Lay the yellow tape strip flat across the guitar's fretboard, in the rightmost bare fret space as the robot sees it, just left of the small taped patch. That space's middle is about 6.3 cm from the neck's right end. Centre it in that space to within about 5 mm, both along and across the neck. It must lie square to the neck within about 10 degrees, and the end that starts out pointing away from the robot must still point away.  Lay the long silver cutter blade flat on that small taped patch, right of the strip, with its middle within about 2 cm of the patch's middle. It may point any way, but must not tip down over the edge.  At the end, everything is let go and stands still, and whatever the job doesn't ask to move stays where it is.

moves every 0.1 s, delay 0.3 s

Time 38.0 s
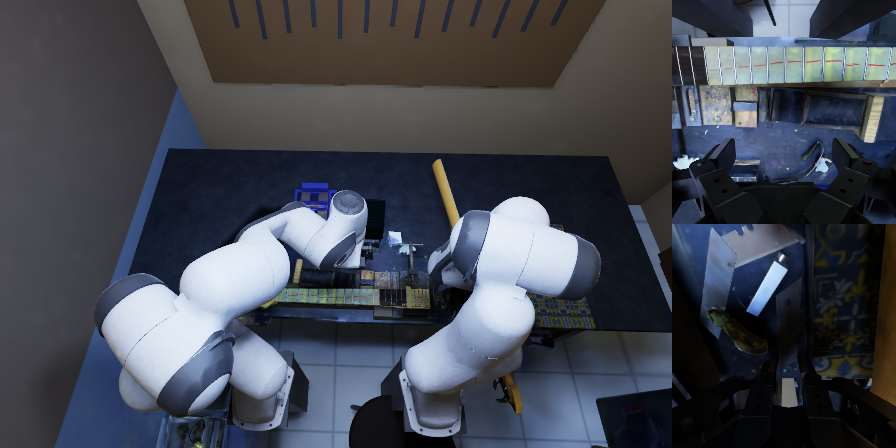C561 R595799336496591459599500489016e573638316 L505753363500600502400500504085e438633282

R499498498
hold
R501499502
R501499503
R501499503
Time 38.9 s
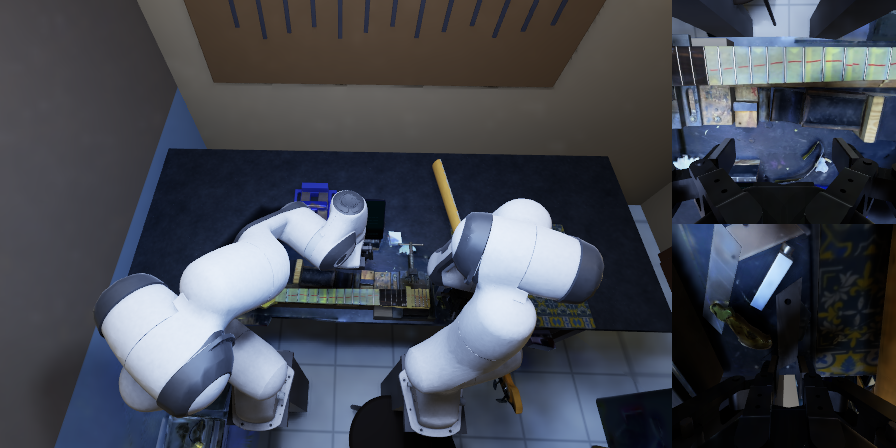C561 R594799335495591459599500489016e574637315 L505753363500600502400500504085e438633282

R502500501
R502491502
R502483502
R500463505500498500490
R498445508501496501490
R495430510503494502490
R492421512504492503490
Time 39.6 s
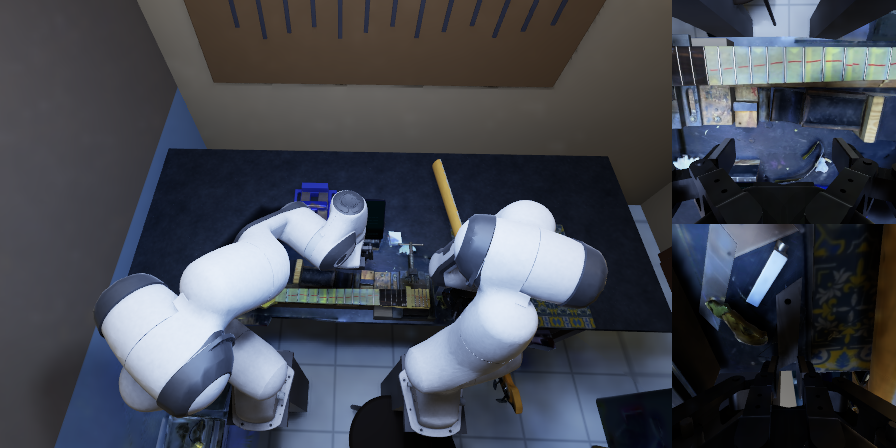C561 R595797335497591458600499490016e575636311 L505753363500600502400500504085e438633282

R479424508505491503490
R466430504505490502490
R447453498504489501490
R434474492503489500490
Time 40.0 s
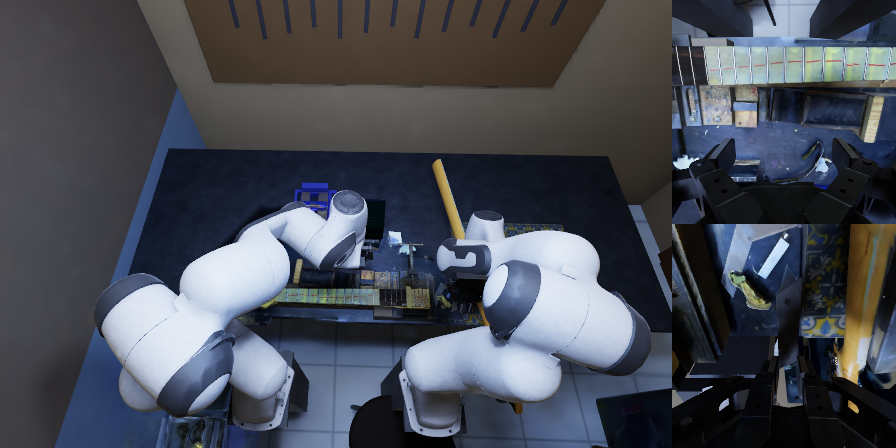C561 R595779337500590456600499498016e581634287 L505753363500600502400500504085e438633282

R424495487501491502490
R420507484499493502490
R436518485498496503490
R451524490498498503490
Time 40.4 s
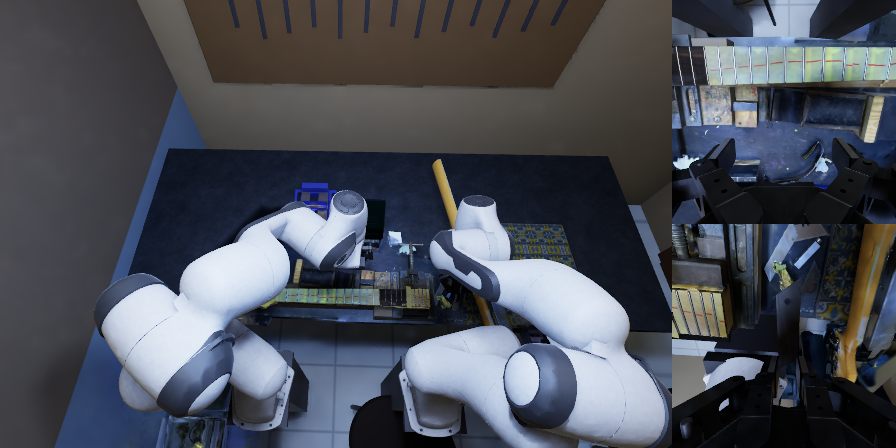C561 R584763338505592461600497508016e584638264 L505753363500600502400500504085e438633282

R469524494498500503490
R481522497498501503490
R488519498497502502490
R489516499497502502490
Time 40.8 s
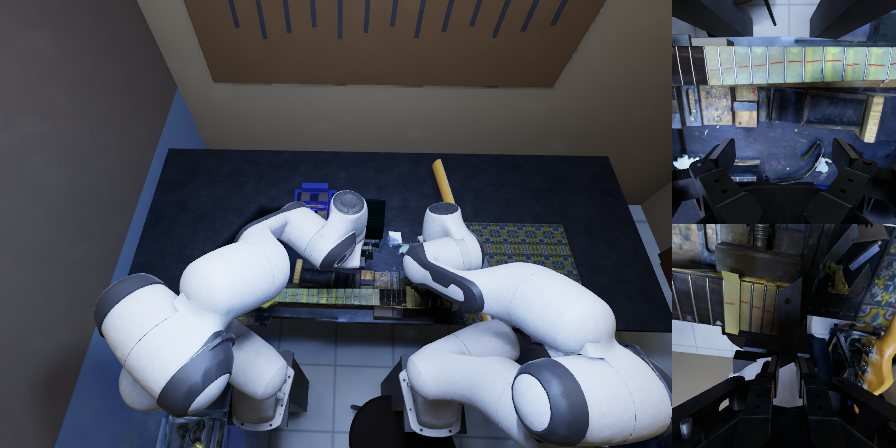C561 R567766335508592462599497514016e586639264 L505753363500600502400500504085e438633282

R489515499497502502490
R489514499497501502490
R489512499497501502490
R489511498497501502490
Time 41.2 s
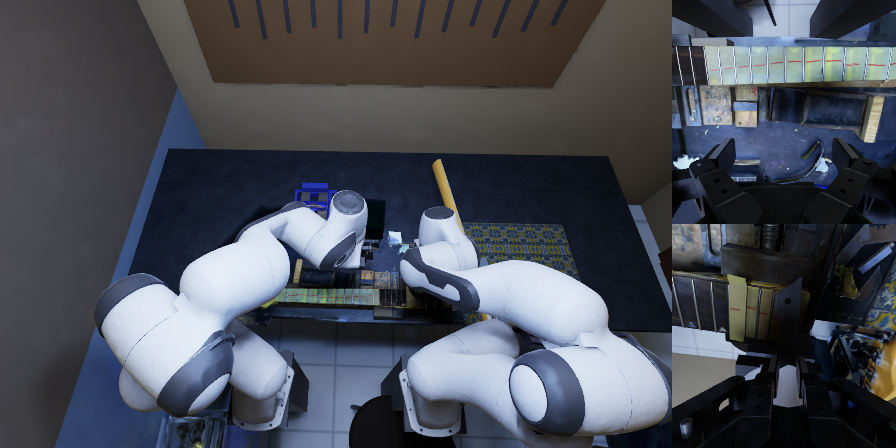C561 R566769335508592462599497514016e586638267 L505753363500600502400500504085e438633282

R489510498497501503490
R489509499497501503490
R489509499497501503490
R491509498497501502490
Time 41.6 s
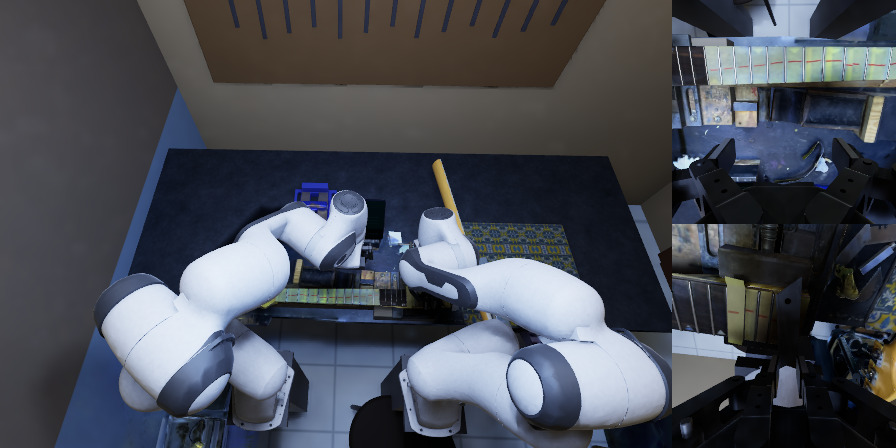C561 R566770335508592462599497514016e585637269 L505753363500600502400500504085e438633282

R495507498
R498504499
hold
R500498502
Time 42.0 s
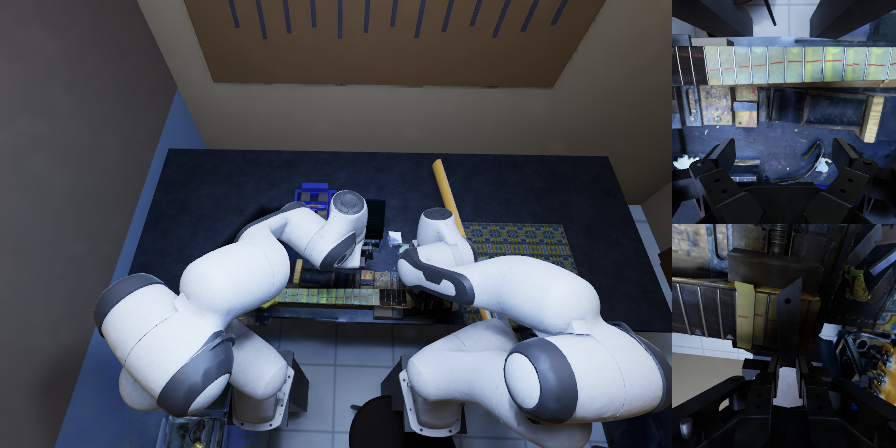C561 R564771335505592461599499512016e584636271 L505753363500600502400500504085e438633282

R500497503
R500497502
R501497501
R501498499
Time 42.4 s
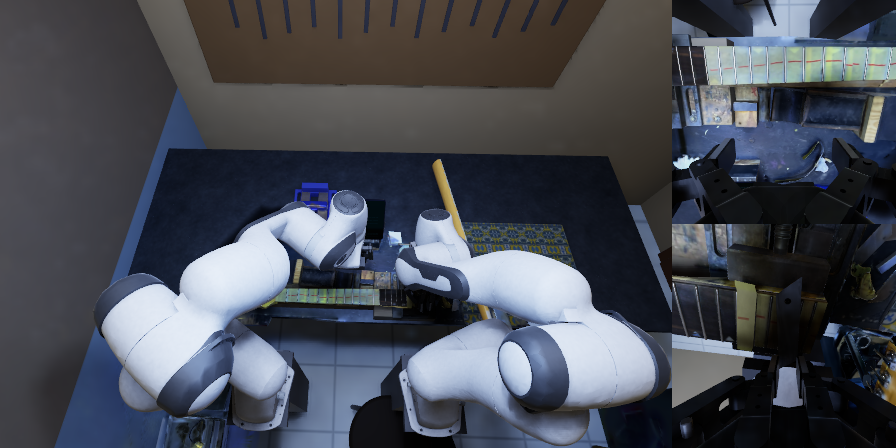C561 R563773334505591459599500512016e583635274 L505753363500600502400500504085e438633282

R501498499
R501499498
R501499498
R501499498
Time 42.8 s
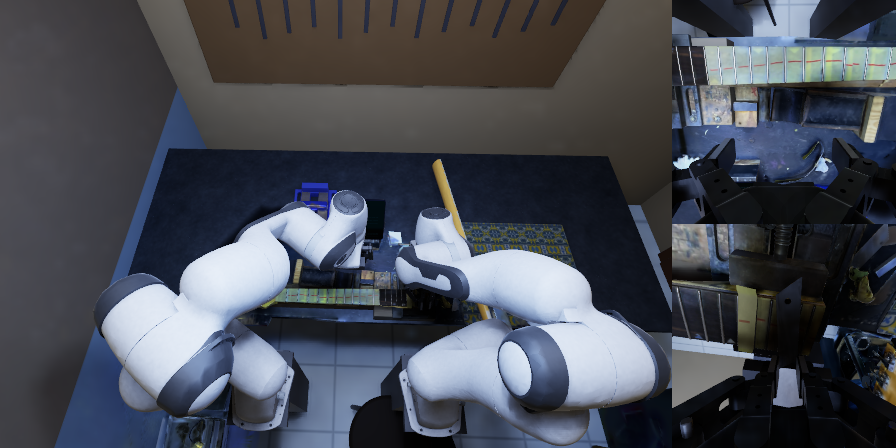C561 R563773335505591459599500512016e583635274 L505753363500600502400500504085e438633282

R501499498500500500514
R500499499500500500514
R500499499500500500514
R500499500501500500505
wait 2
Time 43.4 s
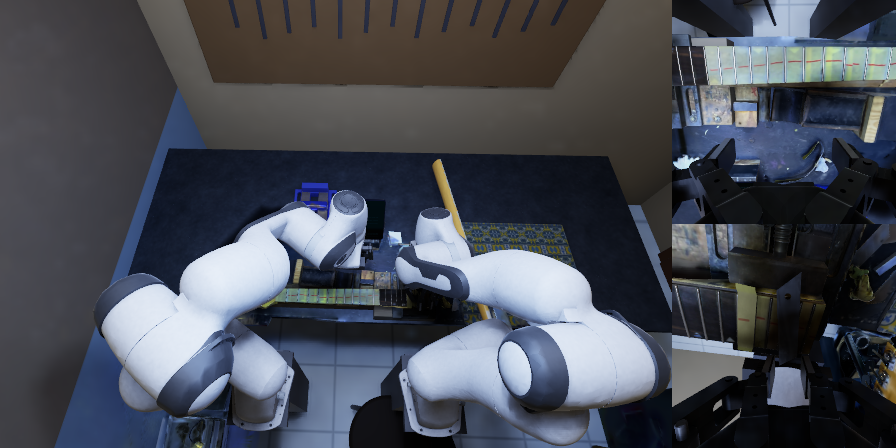C561 R563772335505591459599500512027e583635274 L505753363500600502400500504085e438633282

hold
hold
hold
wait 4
R501493498
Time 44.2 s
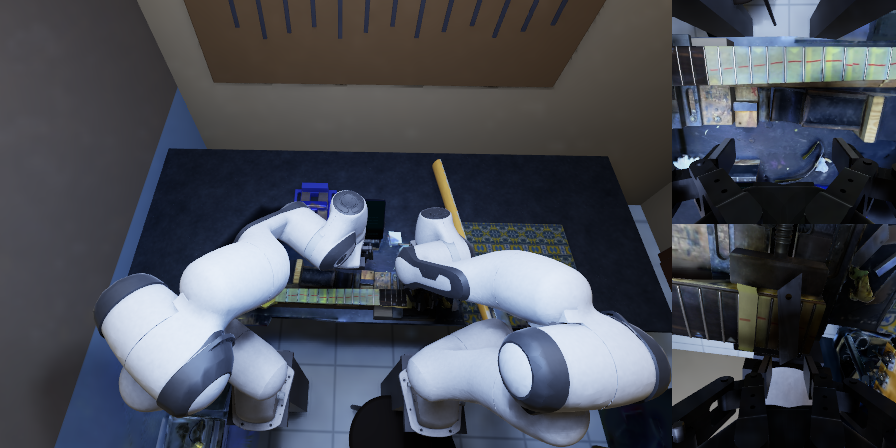C561 R563772335505591459599500513030e583635274 L505753363500600502400500504085e438633282

R501487499
R502471505500500500540
R502458512500500500540
R502450522501500500540
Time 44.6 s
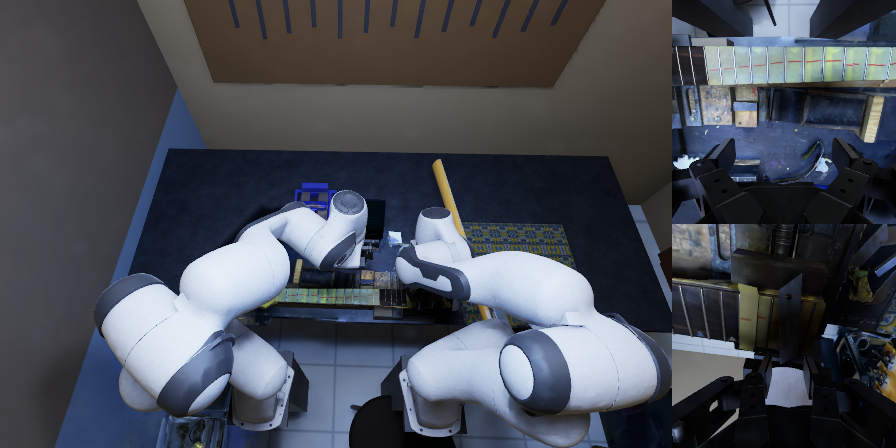C561 R563771335505591459599500513030e583636272 L505753363500600502400500504085e438633282

R502448529501501501540
R501460526501501501527
R501473520500501501513
R499487512
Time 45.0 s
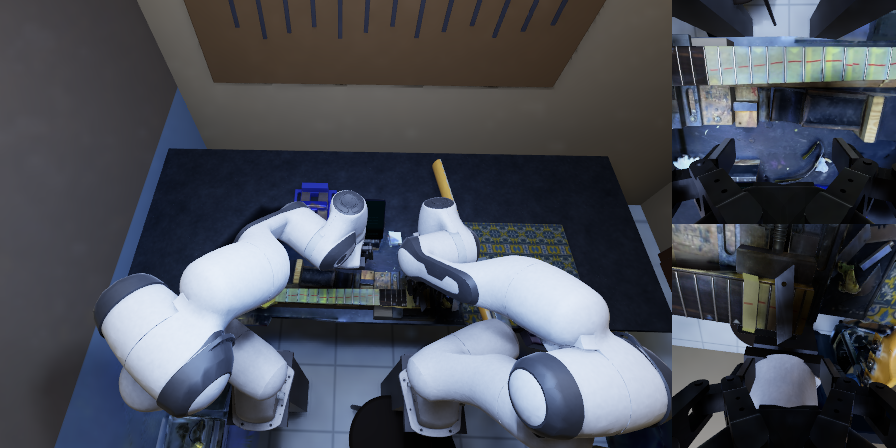C561 R564761338506591459599499513065e586638266 L505753363500600502400500504085e438633282

R498496506
R497500502
R497501502497499501500
R497501502497499501500
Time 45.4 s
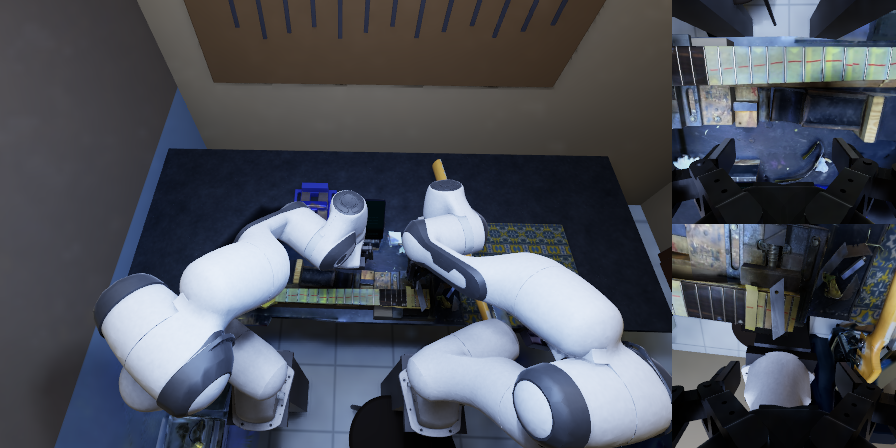C561 R566752343506592462599499512084e587639263 L505753363500600502400500504085e438633282

R497501502
R498501503
R499501503
R500502503
R500502503
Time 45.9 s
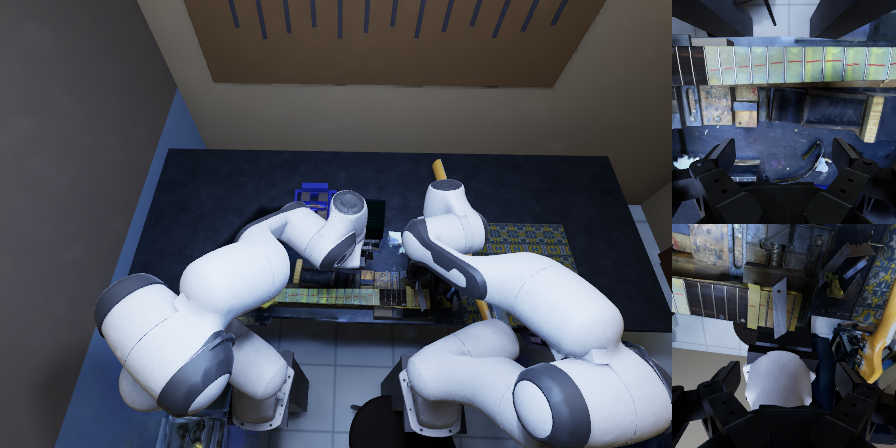C561 R565752343505592461599500512084e587639264 L505753363500600502400500504085e438633282

R500502502
hold
hold
hold
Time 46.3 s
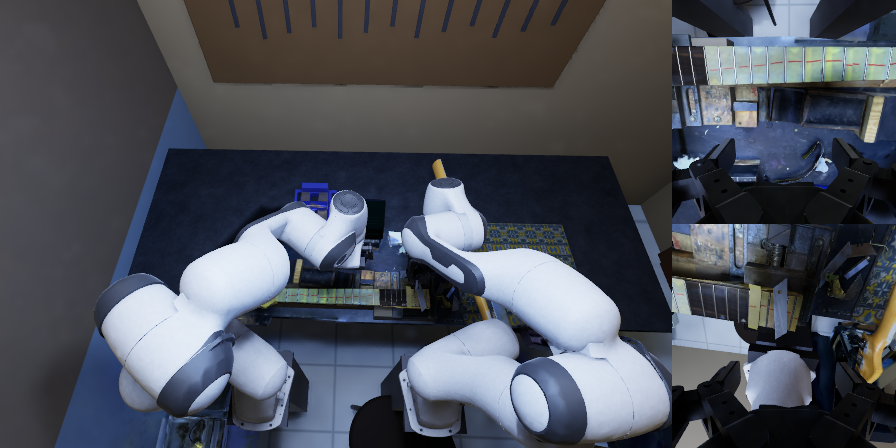C561 R565752343505591460599500513084e586638265 L505753363500600502400500504085e438633282

hold
hold
hold
hold
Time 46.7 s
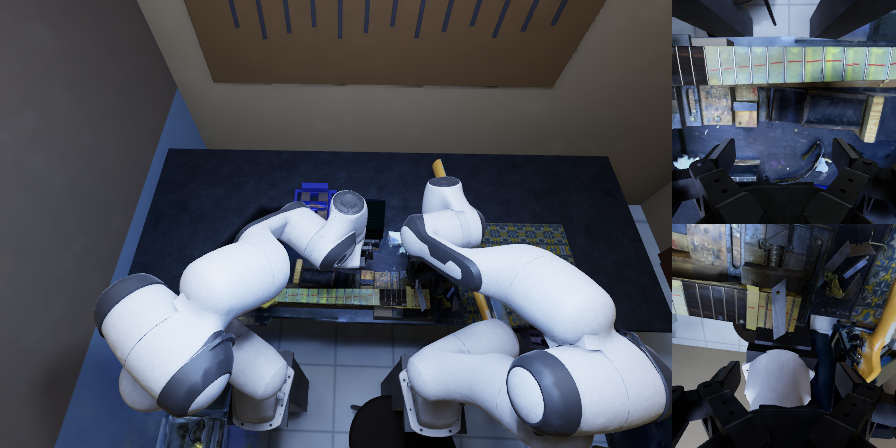C561 R565752344506591459599500513084e585637267 L505753363500600502400500504085e438633282

hold
hold
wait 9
R500501498
R500502498
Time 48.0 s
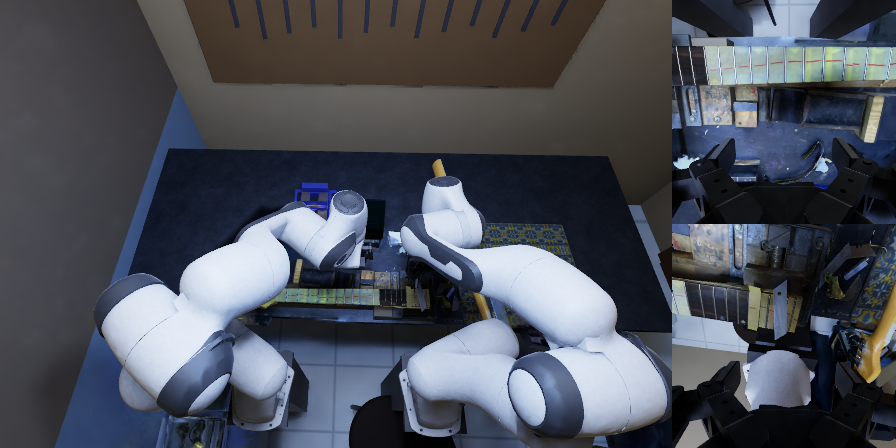C561 R565752344505591459599500513084e585638267 L505753363500600502400500504085e438633282

R500502498
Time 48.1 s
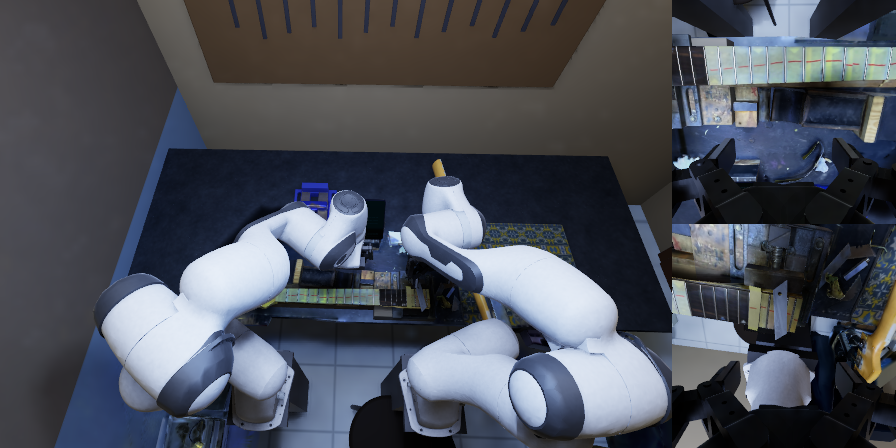C561 R565752344505591460599500513084e585638266 L505753363500600502400500504085e438633282

done
